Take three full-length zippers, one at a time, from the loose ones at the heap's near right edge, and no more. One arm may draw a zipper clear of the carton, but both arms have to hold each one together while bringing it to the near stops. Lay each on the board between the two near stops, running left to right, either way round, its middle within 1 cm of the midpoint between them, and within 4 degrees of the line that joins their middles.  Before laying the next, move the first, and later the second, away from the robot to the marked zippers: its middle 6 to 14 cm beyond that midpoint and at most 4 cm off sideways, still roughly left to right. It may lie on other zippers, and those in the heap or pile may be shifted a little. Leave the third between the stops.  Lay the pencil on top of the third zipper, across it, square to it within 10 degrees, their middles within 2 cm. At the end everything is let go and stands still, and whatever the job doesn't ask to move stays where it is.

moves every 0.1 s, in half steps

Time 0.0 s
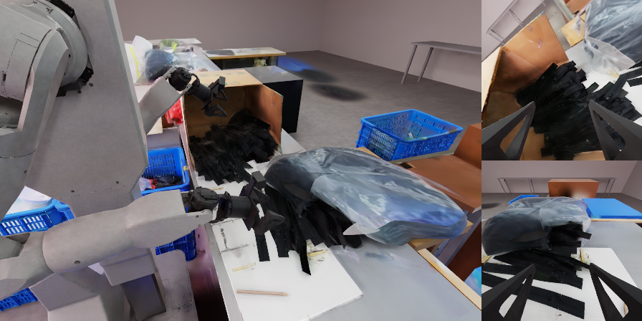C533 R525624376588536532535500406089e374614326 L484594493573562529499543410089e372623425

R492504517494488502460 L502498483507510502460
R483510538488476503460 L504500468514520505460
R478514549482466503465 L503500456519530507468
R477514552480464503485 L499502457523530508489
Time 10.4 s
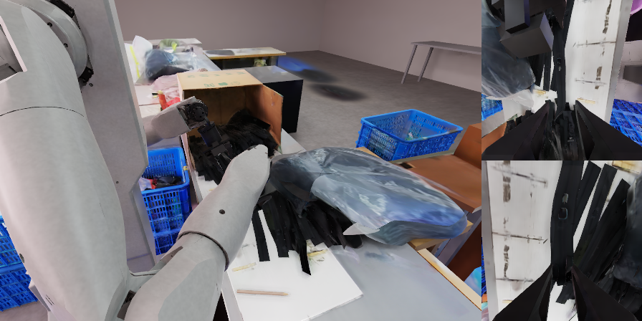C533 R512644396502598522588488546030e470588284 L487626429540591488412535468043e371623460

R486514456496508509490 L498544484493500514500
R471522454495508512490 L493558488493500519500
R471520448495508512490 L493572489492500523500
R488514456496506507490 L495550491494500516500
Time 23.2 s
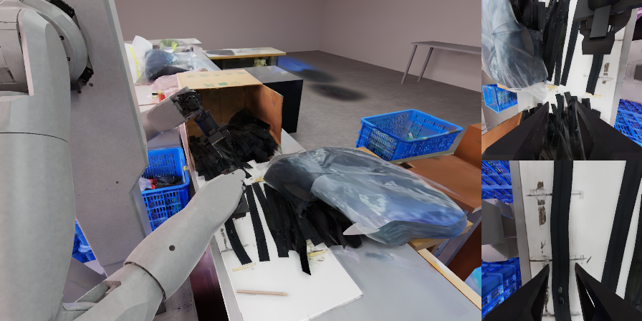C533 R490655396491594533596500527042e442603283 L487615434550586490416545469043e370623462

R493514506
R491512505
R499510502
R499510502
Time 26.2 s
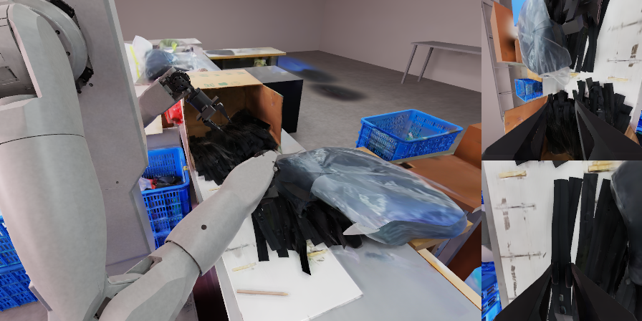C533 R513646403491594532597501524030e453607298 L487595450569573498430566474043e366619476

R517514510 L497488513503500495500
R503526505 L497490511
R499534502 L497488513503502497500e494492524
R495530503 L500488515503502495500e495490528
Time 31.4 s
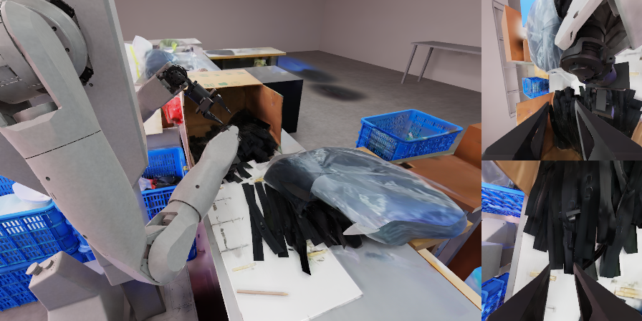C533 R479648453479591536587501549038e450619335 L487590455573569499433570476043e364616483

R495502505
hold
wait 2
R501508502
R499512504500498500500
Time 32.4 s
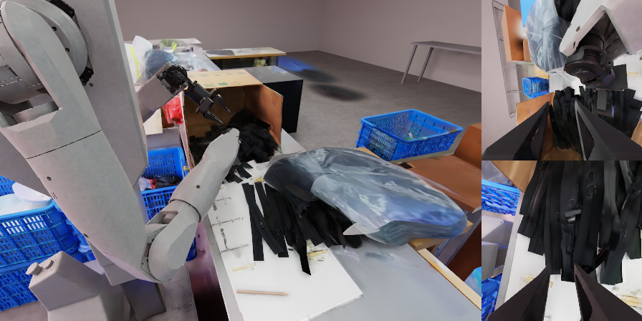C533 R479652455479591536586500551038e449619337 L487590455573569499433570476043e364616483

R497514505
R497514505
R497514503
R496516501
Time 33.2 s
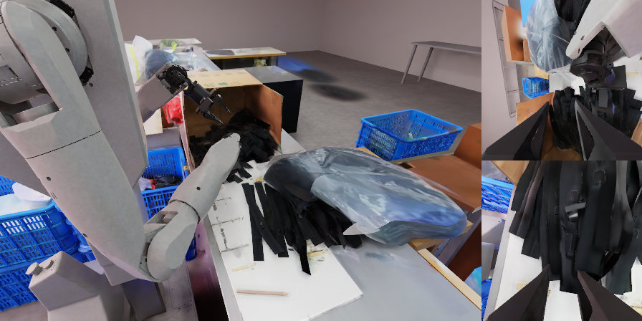C533 R480656455478591536586500552038e448620337 L487590455573569499433570476043e364616483

R496512501
R500500500
R500500500
hold
hold
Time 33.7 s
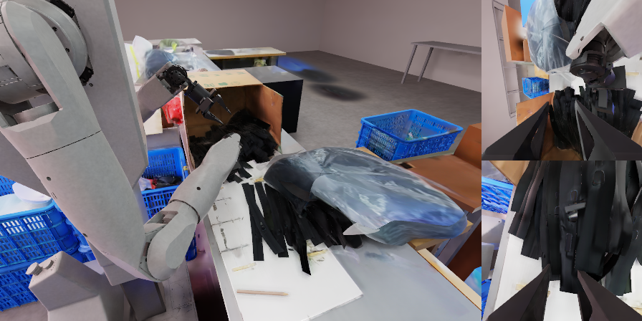C533 R480656456478591536585500552038e448620338 L487590454573569499433570476043e364616483

R498502501500500500462
R500502500500500500462
R500502500500500500470
R499502498500500500470
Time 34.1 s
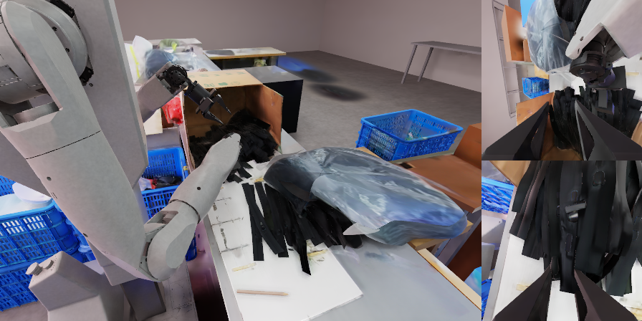C533 R479656456478591536585500552030e448620337 L487590454573569499433570476043e364616483

R500502500500500500470
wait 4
R504492491
R510484483
R523478461498502499490
R534476443
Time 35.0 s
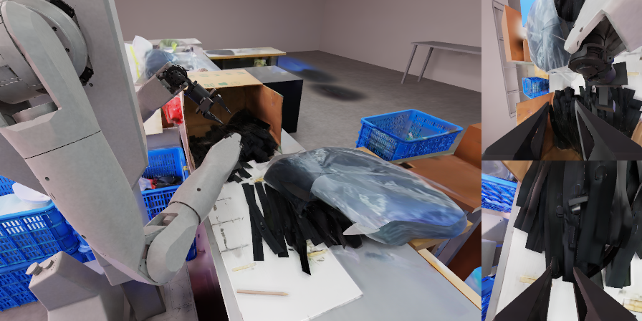C533 R481654452478591535585500552030e449619334 L487590455573569499433570476043e364616483

R535480447498504499490
R530486442495504497490 L502520483497500505500
R522486434496504499490 L502542468495500512500
R520482428498504499490 L504554460494500516500
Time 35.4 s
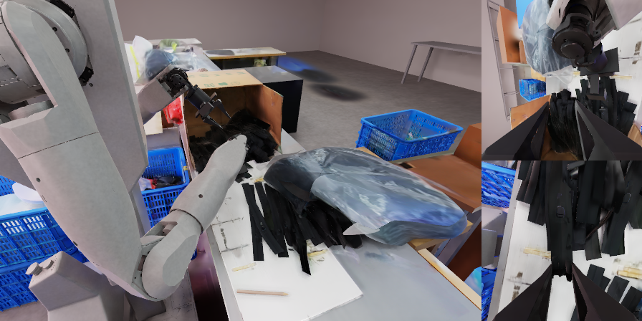C533 R487652440481592534586499550030e451617326 L486595450569572497430567475043e365617481

R516490450 L504532478497498511500
R511492449496504499490 L506532476495498512500
R510488444496504499490 L506544467493498514500
R509488431496506499490 L504560451493500519500
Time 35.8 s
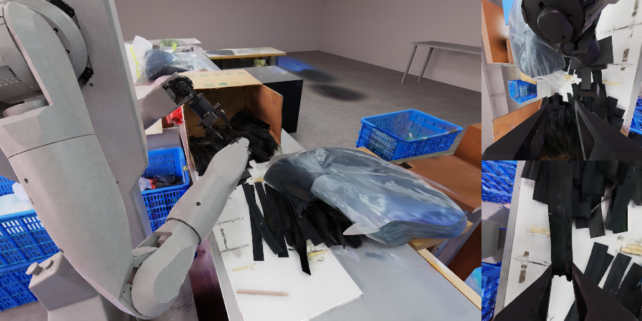C533 R489651432482593533587499549030e451616318 L487601445564577496425561473043e367618478

R512494445496506499490 L503542466495500514500
R510494445496506501490e507480448 L505538472495498512500
R509488442498506501490e507478442 L508546467493496514500e513514457
R514486428497506497490 L504560453493498520500e515516446
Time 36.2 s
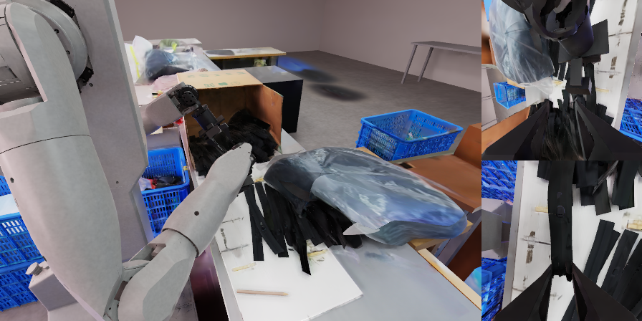C533 R492650421483593531589500546030e452612308 L487610438556583493419552471043e370620473

R514494444495504497490 L502540462493500514500
R507500448496504501490 L502542470493500512500
R506500445498504501490 L500556475492498517500
R510500429498504499490 L498574469492498523500
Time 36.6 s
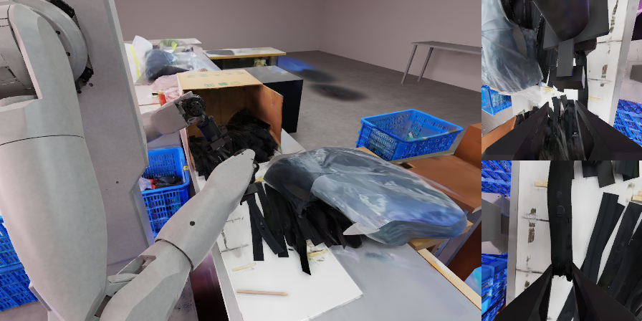C533 R496650407487595529591500542030e450608298 L488622431545589489414540469043e372622466

R506504447 L497548472494500516500e502508460
R505508451496502499490 L495548483494500516500e498506463
R506510447 L494562487493500519500
R508512438498502501490 L493576488492500523500
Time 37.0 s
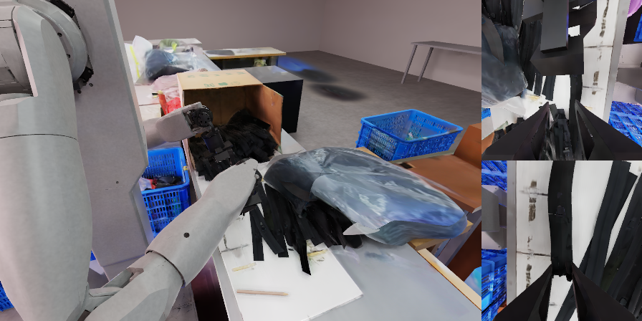C533 R498652398488595528591499541030e448605291 L488630427536592485410530467043e372623461

R504512447 L492558492494500516500
R500510461498502501490 L495544495495498512500
R502508468 L494538493495500512500
R503508466 L494538493495500512500
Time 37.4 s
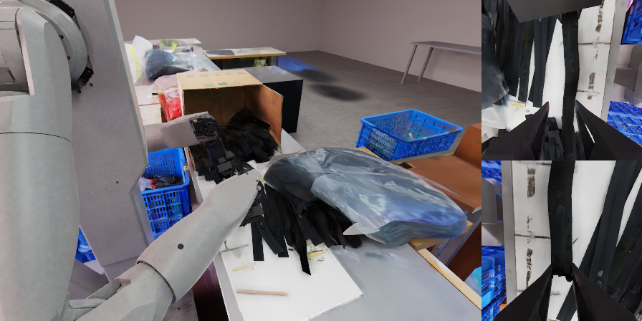C533 R499655388489596527592500539030e445602284 L486642426526595482408518466043e372623459

R502506470498500501490 L495534497496500509500
R503504479 L498526499496500509500
R502500483 L497522497498500507500e506500507
R502500485 L497518497498500507500e505498511
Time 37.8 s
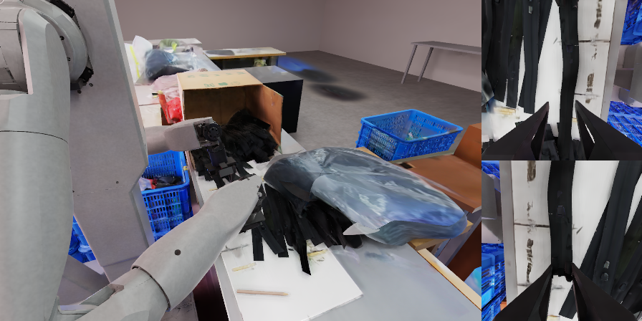C533 R500656384489596526592500539030e444601281 L485646425520596479407512466043e373624458

R502502485498500501490 L498516501
R503500487 L501516504499500504500
R503500487 L498518501498500507500
R502498491 L498512501
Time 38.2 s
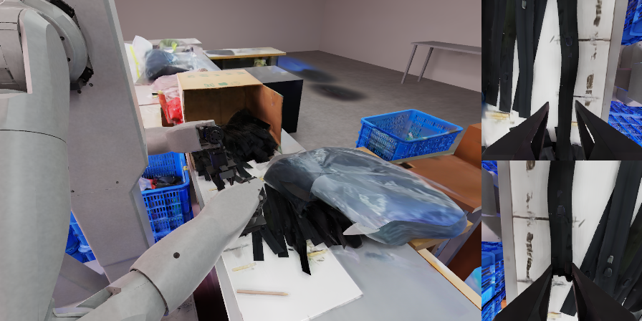C533 R500657381489596525592500538030e443600280 L485649425517596478406509466043e373623459

R499498496 L501506502
R500496500
R500494500
R500494500
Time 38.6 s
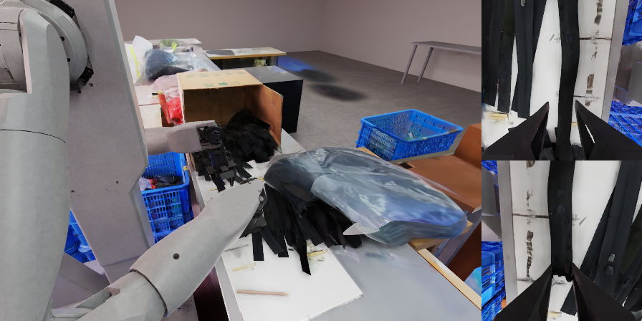C533 R501657381489596525592500538030e443599279 L485650425517596478406509466043e374623459

R500498500
hold
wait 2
L498504499499502502500
L495510497498504507500
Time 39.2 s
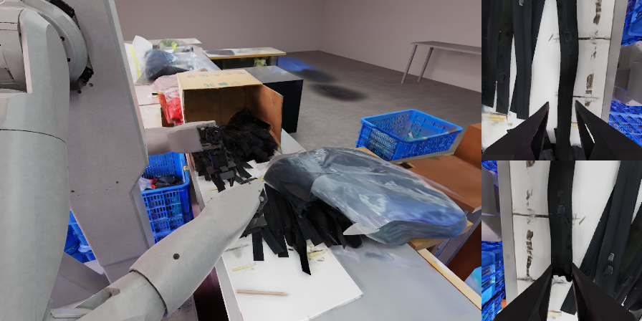C533 R501657381489596525592500538030e443599279 L485650425515596477406507467043e374623459

L496514499498504509500
L498514499498504509500
L497514497498506507500e514496529
L497512497498504507500e514494536
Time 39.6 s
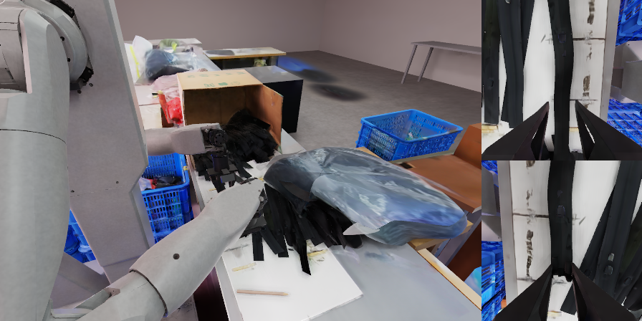C533 R501657381489596525592500538030e443599279 L484653423509596474404501471043e376623461

L498514507
L502516516
L500500500
L500500500
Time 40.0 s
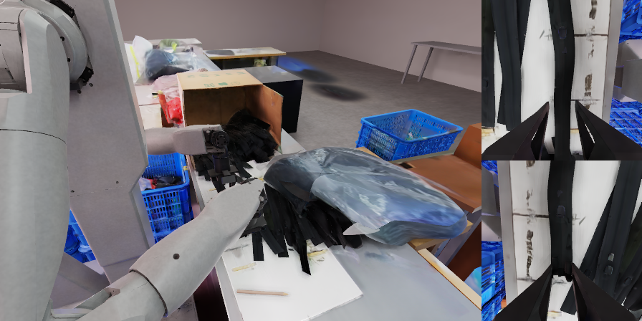C533 R501657381489596525592500538030e443599279 L484654425508596475404500470043e377623464

hold
hold
hold
L501506502
L501512502
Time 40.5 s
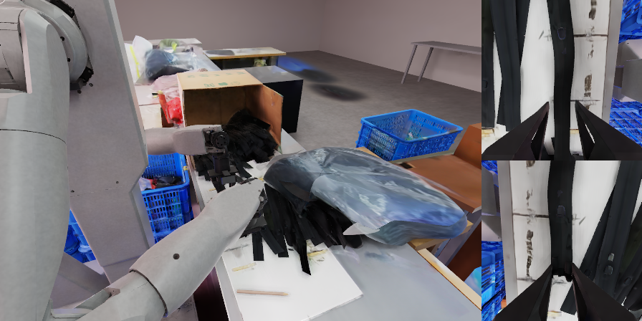C533 R501657381489596525592500538030e443599279 L484655424508596475404500470043e377623464

L499516502
L496518501e495496520
L496516501e497494526
L493518506
